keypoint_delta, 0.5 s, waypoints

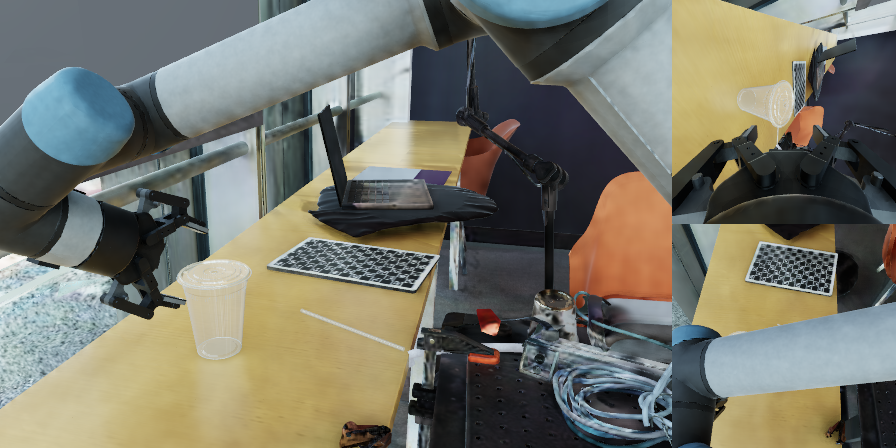R -184 259 661, 52 50 69, 27 -86 43, 85. Camera 415, 0 30 96, 100 0 0

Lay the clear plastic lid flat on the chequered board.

R492561495531434555495409497
